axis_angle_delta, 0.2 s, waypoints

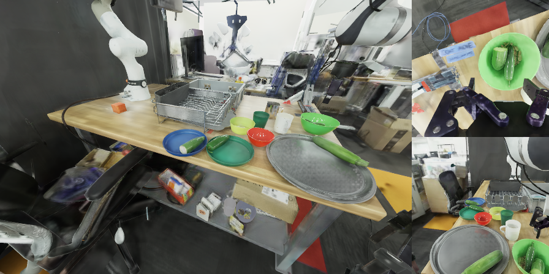R 587 -319 146, 3 1 -100, -38 93 0, 88. Camera 263 485 359, 74 -39 -54, -45 -89 2

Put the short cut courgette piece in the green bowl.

position: -1.1 0.4 0.8; rotation: -0.26 0.93 -0.25 2.2; gripper: 8.8
